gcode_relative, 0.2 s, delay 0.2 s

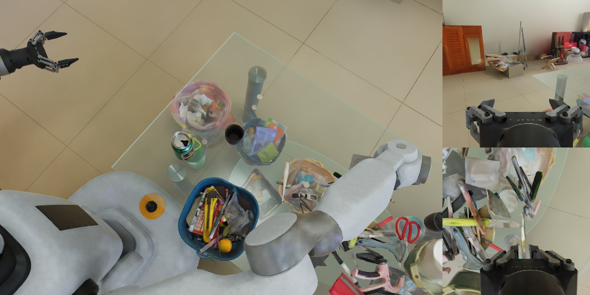R 659 -564 83, 15 -32 -93, 94 34 3, 19. L 421 446 165, 89 -37 -27, -39 -92 0, 102. Camera 260 -276 1001, 22 18 -96, 63 -78 0

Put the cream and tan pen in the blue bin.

T1 G91 G1 X1.6 Y-5.1 Z-22.8 A0.1 B0.3 C1.1 S19.4
